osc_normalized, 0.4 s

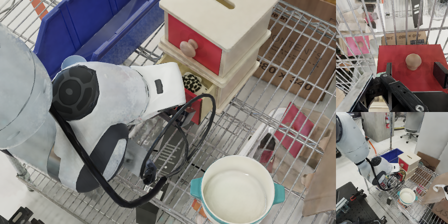R 676 78 67, 58 -2 -82, 3 100 0, 67. Camera 275 -207 910, 39 28 -88, 59 -81 0

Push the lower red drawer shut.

[0.228, -0.005, -0.022, 0.000, 0.000, 0.000, -0.50]
